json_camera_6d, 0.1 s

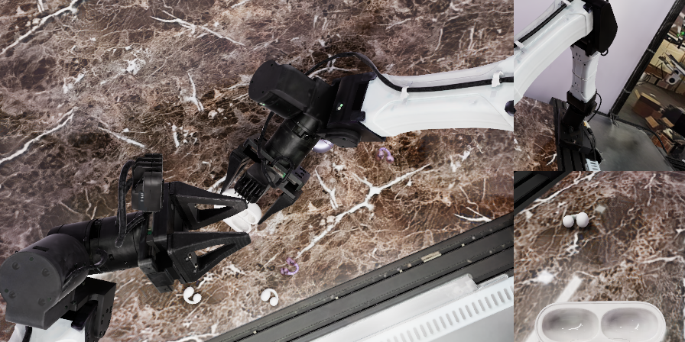R -18 47 709, -58 75 30, -77 -63 8, 68. L -21 52 483, 98 -18 -10, 8 76 -65, 40. Camera 753, 0 -19 -98
{"right": {"position": [-0.018, 0.047, 0.709], "rotation": [-0.253, 0.183, -0.950, -0.771, -0.632, 0.084], "gripper": 0.068}, "left": {"position": [-0.021, 0.052, 0.483], "rotation": [-0.192, -0.626, -0.756, 0.078, 0.758, -0.647], "gripper": 0.040}}

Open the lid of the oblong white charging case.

{"right": {"position": [-0.014, 0.064, 0.720], "rotation": [-0.246, 0.146, -0.958, -0.803, -0.585, 0.117], "gripper": 0.064}, "left": {"position": [-0.021, 0.052, 0.483], "rotation": [-0.192, -0.625, -0.756, 0.078, 0.759, -0.647], "gripper": 0.041}}
